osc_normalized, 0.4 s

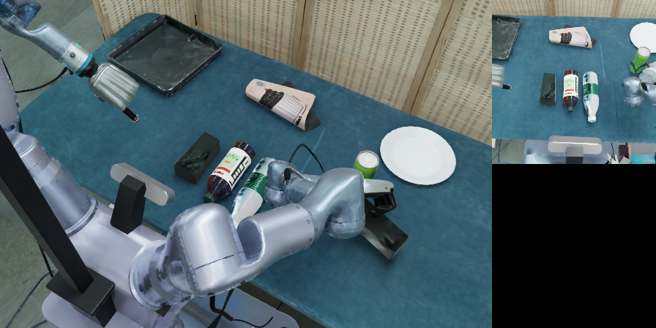R 435 -352 70, -19 -15 -97, 94 -30 -14, 59, tips -35 90 120, -48 139 134, -49 80 93, -60 80 76, -71 82 58. L 332 323 172, -1 26 -97, 6 -96 -26, 87, tips 21 70 139, 34 146 151, 41 67 105, 50 71 82, 65 73 70. Camera -212 -408 1060, 51 33 -80, 54 -84 0

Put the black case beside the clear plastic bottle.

[-0.161, 0.248, 0.080, -0.003, 0.003, 0.657, 0.26, 0.000, 0.000, 0.000, 0.000, 0.000, 0.000, 0.000, 0.000, 0.000, 0.000, 0.000, 0.000, 0.000, 0.000, 0.000, 0.000, 0.000, 0.000, 0.000, 0.000, 0.000, -0.89, 0.000, 0.000, 0.000, 0.000, 0.000, 0.000, 0.000, 0.000, 0.000, 0.000, 0.000, 0.000, 0.000, 0.000, 0.000]
